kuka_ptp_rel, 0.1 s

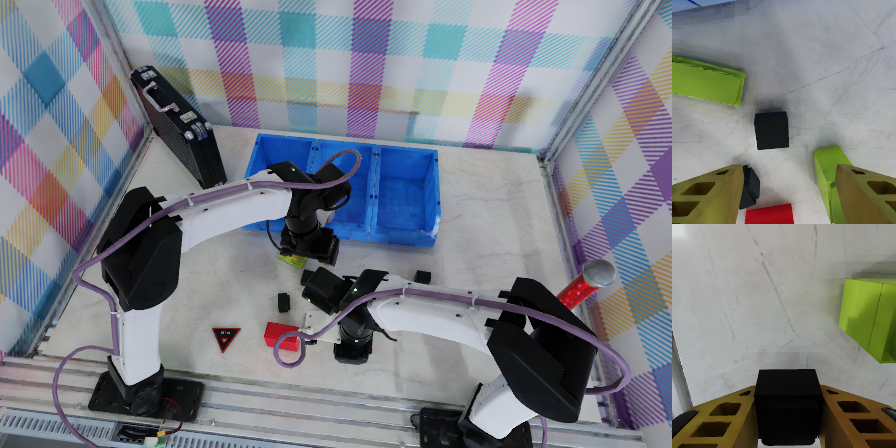R joints 62 92 53 -47 1 -28, 131 -65 42, 4 5 -100, 100 1 4, 31. L joints -42 112 91 -62 3 -33, 286 30 95, 3 -11 -99, -17 -98 10, 56. Camera -128 -44 833, 57 4 -82, 10 -99 2

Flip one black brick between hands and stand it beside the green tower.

R: PTP_REL {A1 0.03, A2 0.27, A3 0.00, A4 0.19, A5 -0.02, A6 0.05}
R: GRIP(23.8)
L: PTP_REL {A1 -0.10, A2 0.02, A3 -0.48, A4 0.51, A5 -0.19, A6 -0.09}
L: GRIP(56.1)
